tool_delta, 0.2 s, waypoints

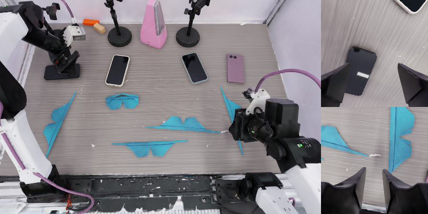R 264 615 180, -15 80 58, 99 8 15, 31. L -337 623 441, 45 88 16, 45 -6 -89, 86. Camera 709, 1 92 38, 100 -1 0

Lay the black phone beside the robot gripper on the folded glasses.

R474519500500496493501 L474500497492486506501
